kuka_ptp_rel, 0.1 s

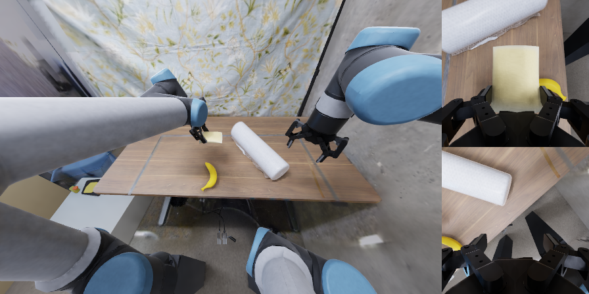R joints -204 -117 116 -88 -90 19, 323 -247 310, 0 1 -100, -68 -73 -1, 85. L joints -200 -87 110 -121 -114 69, 499 111 231, -1 -42 -91, -100 0 1, 69. Camera 37 15 630, 69 3 -72, 3 -100 -2

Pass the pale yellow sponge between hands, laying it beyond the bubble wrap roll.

L: GRIP(30.0)
